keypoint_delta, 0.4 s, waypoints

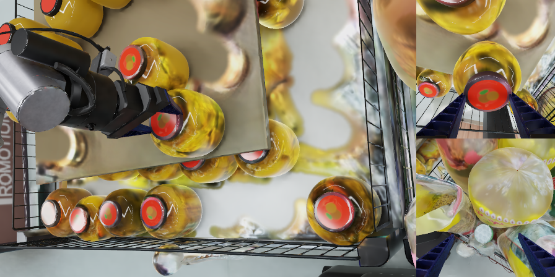R 270 444 -7, -32 82 48, 83 -1 56, 103. L -471 581 107, 0 100 0, 92 0 40, 69. Camera 1547, -54 84 10, 84 54 0

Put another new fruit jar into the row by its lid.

L499478500488499493514499505
